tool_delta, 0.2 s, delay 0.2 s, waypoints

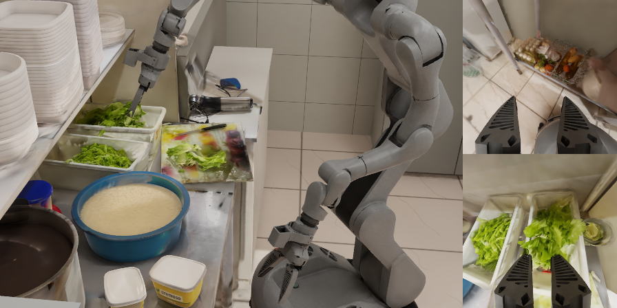R -342 944 1859, -43 90 -10, 5 14 99, 50. L 121 1292 1356, -43 88 -22, -42 1 91, 119. Base. Camera 1101, 0 52 86, 100 0 0

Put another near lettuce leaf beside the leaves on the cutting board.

R504497480500501501499 L500500500500500500501 B500500500
